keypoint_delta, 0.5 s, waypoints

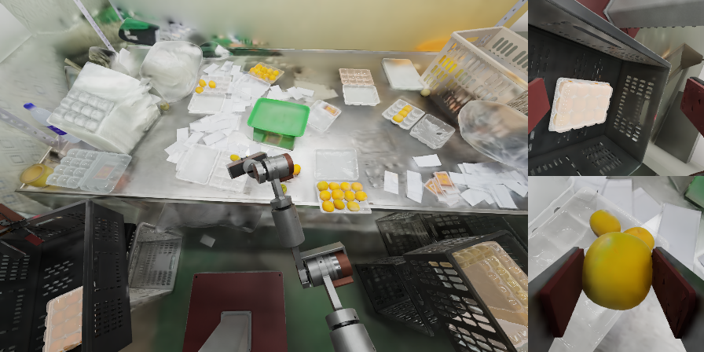R -98 646 408, -28 75 60, 91 0 43, 40. L -767 597 48, 51 70 -50, 49 -72 -50, 84. Camera 764, 0 89 46, 100 0 0

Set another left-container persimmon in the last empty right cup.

R515489501508501503501501497 L500500500498504502502497498
